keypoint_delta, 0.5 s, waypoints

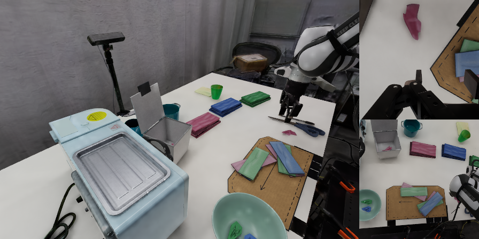R 449 408 637, -1 100 -2, -14 -2 -99, 61. Camera 523, 0 55 84, 100 0 0

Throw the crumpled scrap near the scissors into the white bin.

R573585535490497507511501505
